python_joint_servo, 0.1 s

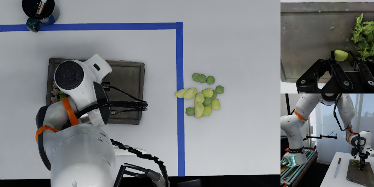R joints 12 40 -1 -117 -2 158 24, 566 110 24, 0 0 -100, 20 98 0, 38. Camera 450 -32 1117, 7 -1 -100, -15 -99 0
arm.servo_j([0.204, 0.705, -0.017, -2.048, -0.028, 2.756, 0.419])
arm.gripper.move(0.038)

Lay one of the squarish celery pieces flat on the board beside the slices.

arm.servo_j([0.204, 0.698, -0.017, -2.054, -0.028, 2.756, 0.419])
arm.gripper.move(0.053)
